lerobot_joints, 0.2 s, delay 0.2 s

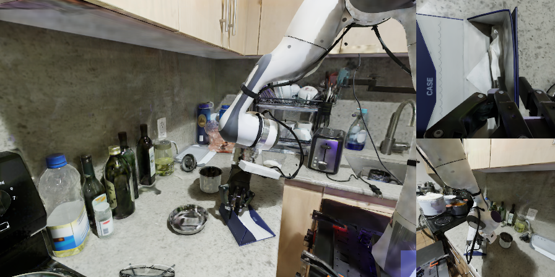R joints -1 20 0 -140 54 144 -14, 439 68 41, -5 48 -87, 59 72 36, 21. Camera 220 578 485, 50 -81 -31, -85 -53 2
{"j1.pos": -0.5, "j2.pos": 19.9, "j3.pos": -0.2, "j4.pos": -139.8, "j5.pos": 53.7, "j6.pos": 143.8, "j7.pos": -14.4, "grip.pos": 24}

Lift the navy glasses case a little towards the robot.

{"j1.pos": -1.0, "j2.pos": 19.9, "j3.pos": -0.1, "j4.pos": -139.6, "j5.pos": 54.2, "j6.pos": 143.3, "j7.pos": -15.3, "grip.pos": 0}
